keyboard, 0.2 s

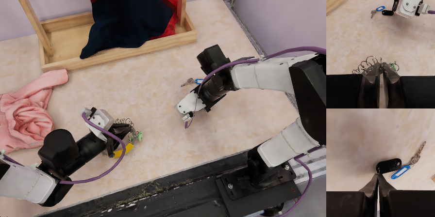R 139 700 479, -24 93 28, -60 -37 71, 1. L -107 631 322, 72 11 69, 69 2 -72, 6. Camera 724, -1 85 52, 100 1 0

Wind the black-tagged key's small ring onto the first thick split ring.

R> a12 r26 s7 k4 e2 j1 x1 L> x6
